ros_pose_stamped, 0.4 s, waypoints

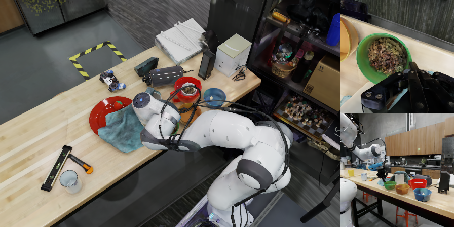R 400 15 67, 0 -23 -97, -13 97 -23, 2. Camera -121 493 1246, 39 -42 -82, -73 -69 0
pose: {position: {x: 0.4004, y: 0.0147, z: 0.0674}, orientation: {x: 0.063, y: -0.991, z: 0.114, w: 0.005}}
gripper: {position: 0.0015}

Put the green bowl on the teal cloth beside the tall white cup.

pose: {position: {x: 0.4058, y: 0.0150, z: 0.0606}, orientation: {x: 0.053, y: -0.991, z: 0.121, w: -0.004}}
gripper: {position: 0.0215}
